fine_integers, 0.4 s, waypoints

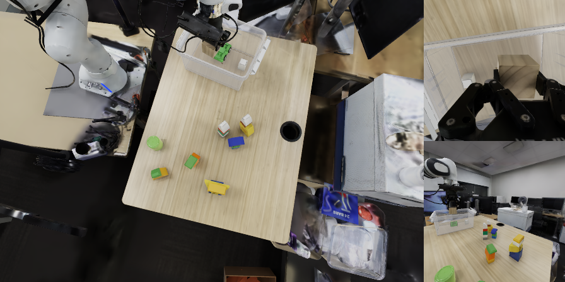R 465 64 194, -1 1 -100, -90 43 1, 53. Camera 531 -458 876, -3 22 -98, 99 12 0
46519,6359,19351,-16830,26526,153,5254

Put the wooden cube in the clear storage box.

45884,8727,9770,-18455,25488,-47,1245
